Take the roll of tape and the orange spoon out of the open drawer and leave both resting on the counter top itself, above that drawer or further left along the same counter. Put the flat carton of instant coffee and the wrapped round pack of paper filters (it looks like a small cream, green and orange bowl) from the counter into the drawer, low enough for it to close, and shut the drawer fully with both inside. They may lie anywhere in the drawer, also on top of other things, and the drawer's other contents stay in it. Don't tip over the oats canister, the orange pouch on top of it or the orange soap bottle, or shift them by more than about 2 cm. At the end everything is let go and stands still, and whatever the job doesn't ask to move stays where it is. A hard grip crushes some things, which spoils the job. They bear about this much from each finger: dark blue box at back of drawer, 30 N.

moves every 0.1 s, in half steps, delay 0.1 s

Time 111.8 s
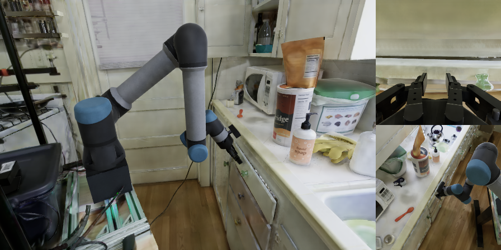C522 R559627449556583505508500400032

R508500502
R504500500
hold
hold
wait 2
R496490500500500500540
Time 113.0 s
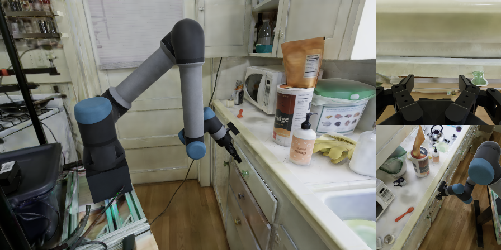C522 R556623448557582505508500400084

R482470497
R482470499
R486478499
R488484499
R490486499
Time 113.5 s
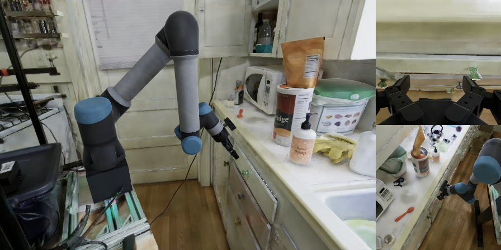C522 R553618448557582505508500400085

R494488500
R498492500
hold
hold
hold
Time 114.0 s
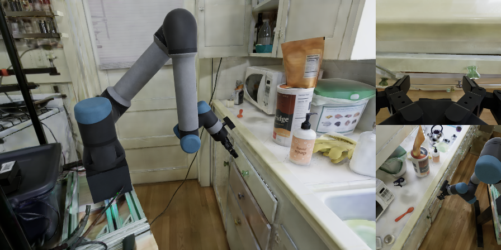C522 R552616448557582505508500400085

hold
hold
hold
hold
hold
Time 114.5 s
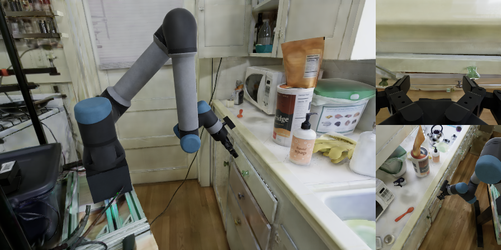C522 R552616448557582505508500400085

hold
hold
hold
hold
hold
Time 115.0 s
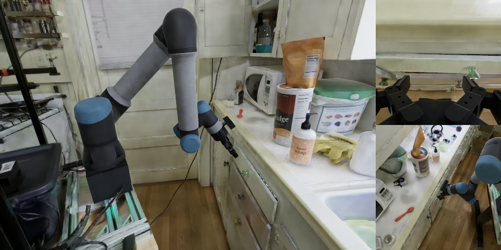C522 R552616448557582505508500400085

done
